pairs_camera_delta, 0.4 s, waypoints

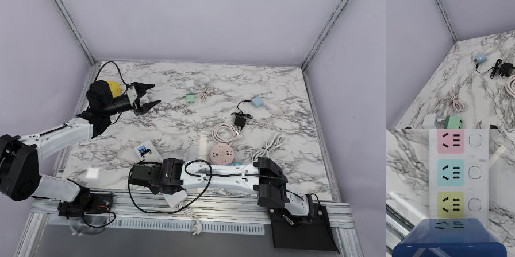R -121 172 772, -25 14 96, 81 -52 28, 59. L -140 -125 773, 90 -33 30, 36 93 -7, 59. Camera 872, -1 -47 -88

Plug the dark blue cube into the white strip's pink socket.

R: position x=+1 y=+0 z=-1 rotation rx=-0.1 ry=+0.3 rz=-0.2 grip=-41 | L: position x=+0 y=+0 z=+1 rotation rx=-0.2 ry=-0.1 rz=+0.0
